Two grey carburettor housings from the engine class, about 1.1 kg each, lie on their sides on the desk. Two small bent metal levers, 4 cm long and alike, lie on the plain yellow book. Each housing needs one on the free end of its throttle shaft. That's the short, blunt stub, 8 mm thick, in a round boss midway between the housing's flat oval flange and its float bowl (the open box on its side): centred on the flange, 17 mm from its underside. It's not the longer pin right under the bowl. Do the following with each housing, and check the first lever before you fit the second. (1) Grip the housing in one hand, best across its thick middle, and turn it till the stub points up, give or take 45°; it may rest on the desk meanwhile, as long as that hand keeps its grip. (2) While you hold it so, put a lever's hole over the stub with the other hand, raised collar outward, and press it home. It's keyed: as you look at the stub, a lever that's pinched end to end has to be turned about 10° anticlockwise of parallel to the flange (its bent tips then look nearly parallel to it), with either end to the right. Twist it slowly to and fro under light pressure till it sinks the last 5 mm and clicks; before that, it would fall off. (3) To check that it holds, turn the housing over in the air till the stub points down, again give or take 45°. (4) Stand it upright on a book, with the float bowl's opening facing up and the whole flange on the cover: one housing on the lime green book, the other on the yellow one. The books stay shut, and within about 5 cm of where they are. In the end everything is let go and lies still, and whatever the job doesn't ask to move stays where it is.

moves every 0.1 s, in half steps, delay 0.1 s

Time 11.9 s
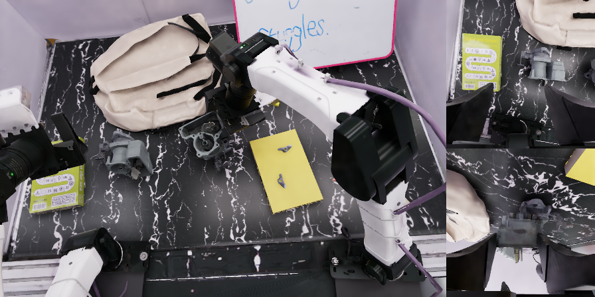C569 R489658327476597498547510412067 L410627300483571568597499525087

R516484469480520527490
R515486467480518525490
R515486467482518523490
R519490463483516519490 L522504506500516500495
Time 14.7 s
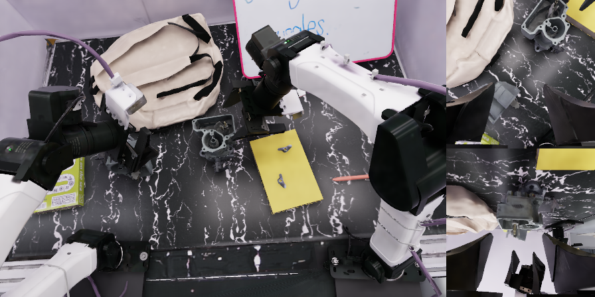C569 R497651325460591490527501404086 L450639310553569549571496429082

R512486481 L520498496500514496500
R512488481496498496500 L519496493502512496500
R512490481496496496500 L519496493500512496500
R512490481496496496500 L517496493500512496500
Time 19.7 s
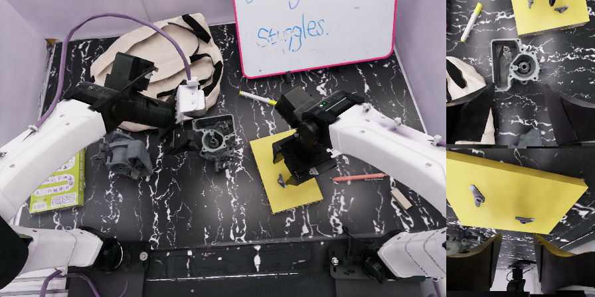C569 R529664298498600499545500411054 L477647318576564507508501400082

R509510489500496494500 L510496495498508494500
R509510489 L508498495498506496500
R507506492 L506500494
R504502496 L502500494
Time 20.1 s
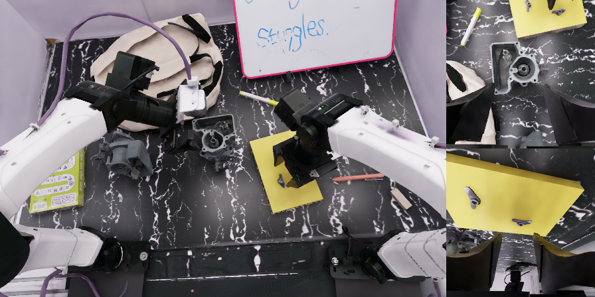C569 R530665297500600498547498411054 L479646318578563505506501400082

hold
hold
hold
hold
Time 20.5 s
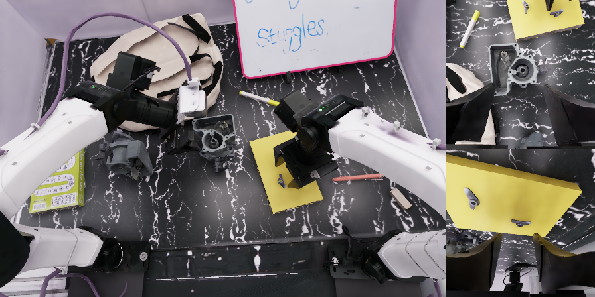C569 R530665297501600499547499412054 L479646317578562504505501400082

hold
hold
R495518492 L504512504502498502500
R491534485500502500500 L507524509502498506500
R489542483 L514534507501498508500
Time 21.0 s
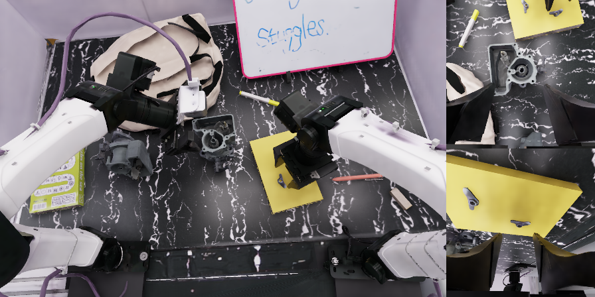C569 R530667295501600499548498412054 L480646317578562504504500400082

R491542491 L513544509501496512500
R492532505502508502500 L511548511503494514500
R493526510502508502500 L507550511501492514500
R493522508500508500500 L505554508501492516500
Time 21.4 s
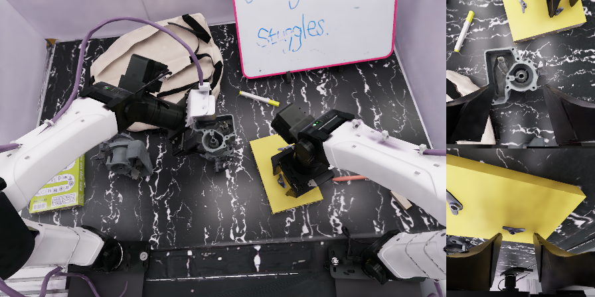C569 R529671294500600500549500413054 L483650317576565502501501400082

R498520506498506500500 L504554506499492516500
R500518502496506498500 L500548506499492514500
R500516502496506498500 L498542504499490512500
R500514500496506498500 L496538504501490510500
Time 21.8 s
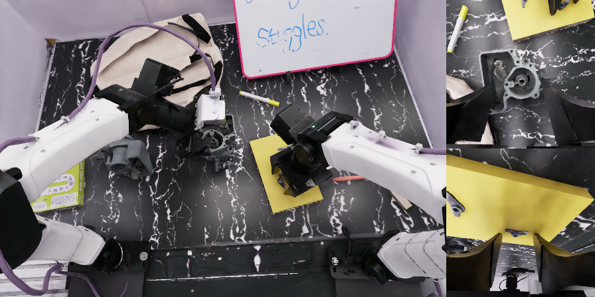C569 R529672294499600501548501413054 L485655317573568501501501400082

R502514500496506498500 L498538502499492510500
R502512500496506498500 L496532502499492510500
R502512498496506498500 L496532502499492510500
R502510500496506498500 L496532500499492510500
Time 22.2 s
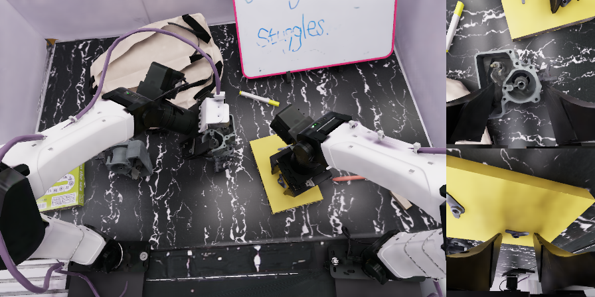C569 R529673294499600501548501412054 L486657317572570501501500400082

R502510500496504498500 L496530498499492508500
R502510500496504498500 L492530497499492508500
R502510500496504498500 L490526499497492508500
R502510500 L490522503500492506500
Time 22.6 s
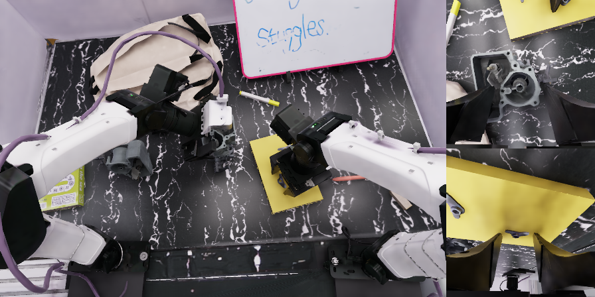C569 R529673294499600501548501412054 L486659316571570501501500400082

R502510500 L490520503500492506500
R502510500 L490520503500492506500
R502510500 L492518501500494506500
R502510500 L494512502500496504500
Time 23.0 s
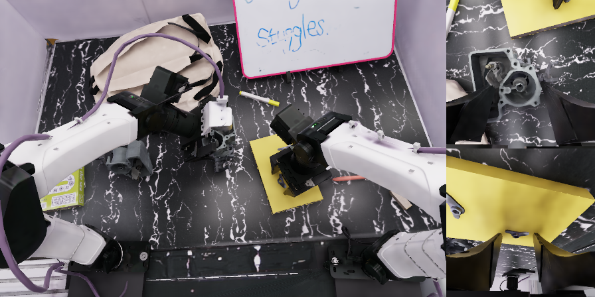C569 R529673294499600501548501412054 L486660316570572502503500400082

R502510500 L498506502
R502510500496504498460 L500502502500500500460
R502510500496504498460 L500500500500500500460
R500508502498504498460 L500500498500500500460
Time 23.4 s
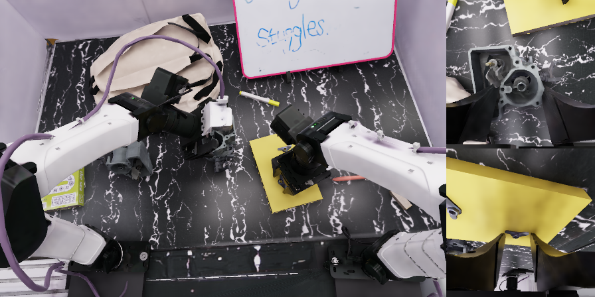C569 R529673294500600499548499412037 L486661316570572503504499400062

R500506506500504500464 L498502502502500502460
R500506506500504500464 L498502502502500502460
R498506506500504500464 L498502502502500502460
R498506506
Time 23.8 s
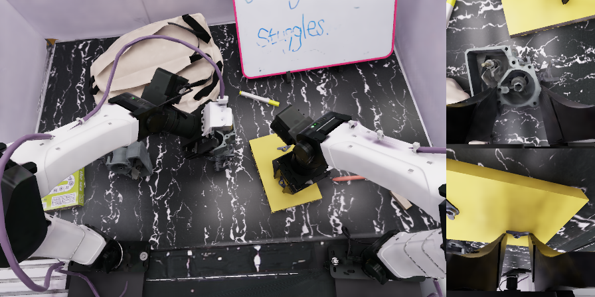C569 R529673294500600499547499412037 L486661316570572503504499400062

R498506506
R500506506
R500506506
R500506504
R498506504
R500506504
R498506506
R500458506 L513454509511504489490
R500410506 L529406518520508477490
R494402520498498504490 L533376517528512472490
R494406530497492508490 L537348517539516467490
R503440514494490506490 L537350517539516467490
R510468499490492503490 L542352523539516465490
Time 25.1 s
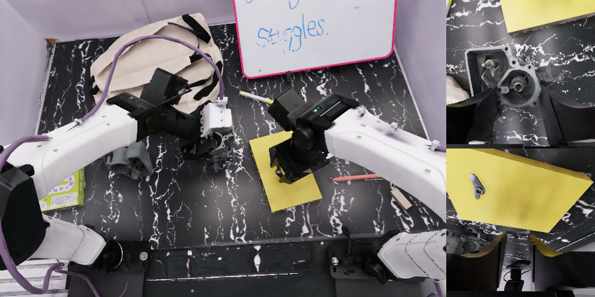C569 R527661299497600502548503412037 L484660314568574502504498400062

R509484487490494501490 L548360532539516463490
R503486488492496503490 L549366536539516463490
R501484492494496504490 L551368538539516461490
R500484494494498504490 L551366540539516461490
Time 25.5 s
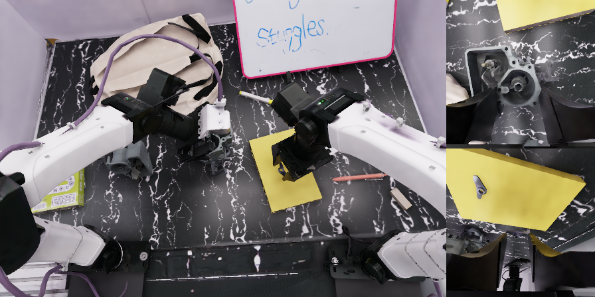C569 R528661298498600499550500413037 L483659313568574502503499400062

R500486498496498504490 L551368540539514461490
R497480512495496508490 L553356536543516459490
R497486510498496506490 L547356518549522458490
R497490508498496504490 L538368501553526460490
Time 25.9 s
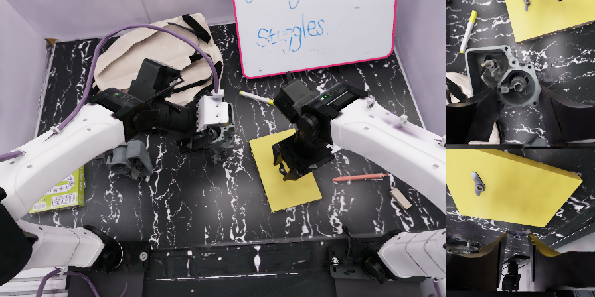C569 R528658299496600497551500414037 L486645318574566511501515401062

L527392486555530464490
L522412480557530468490
L516436473558530470490
L512448473560530473490
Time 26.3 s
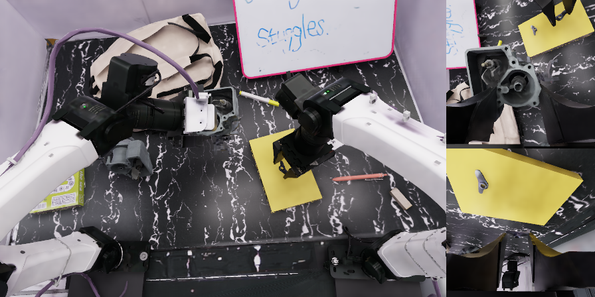C569 R528658299495600496552499415037 L487631315582554518495538408062

R498502504 L512448475564530473490
L514440479570530471490
L515430483577530470490
L515424483581530468490
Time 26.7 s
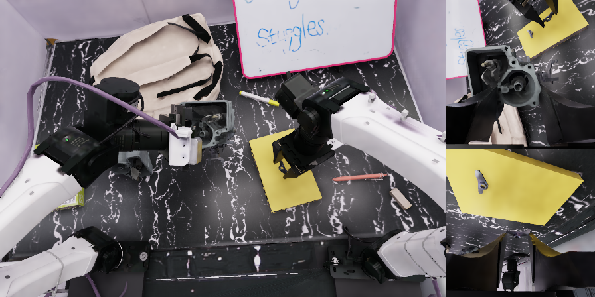C569 R528658299495600496552499415037 L484630307587546519489555417062

L515426483583532468490
L515428481585532468490
L516432479585532470490
L514434479587532471490
